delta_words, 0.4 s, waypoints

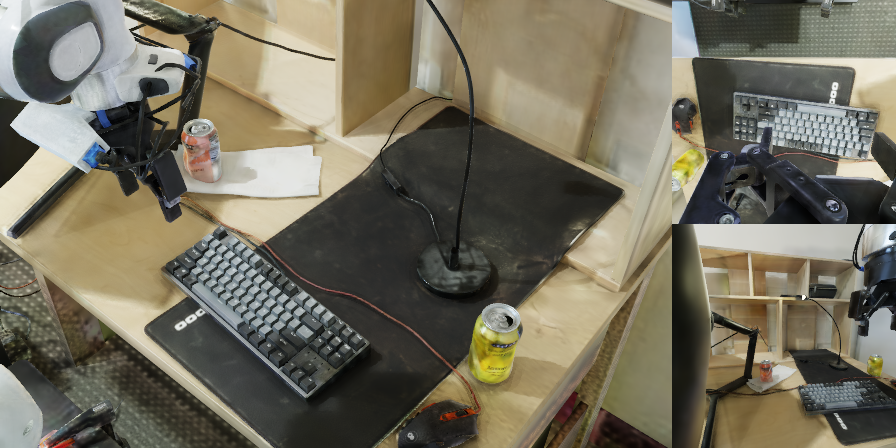R -231 693 764, 14 99 -5, -72 14 68, 89. Camera 995, 0 69 73, 100 0 0

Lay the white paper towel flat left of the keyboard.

R left 4 down 72 away 171 tipaway 6 ccw 24 tipleft 3
